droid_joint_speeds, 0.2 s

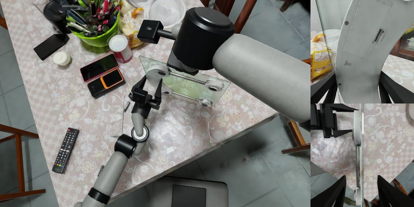R joints -90 8 -64 -76 34 70 -51, 499 81 345, 17 18 -97, 96 -25 12, 44. L joints 12 39 -13 -115 22 -10 5, 528 180 158, 96 -26 5, -26 -97 -5, 52. Camera 240 70 809, 29 14 -95, 11 -99 -11

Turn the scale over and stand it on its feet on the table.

[0.00, 0.00, 0.00, 0.00, 0.00, 0.00, 0.00, 0.51, -0.02, 0.01, -0.01, 0.00, 0.01, -0.02, 0.01, 0.88]
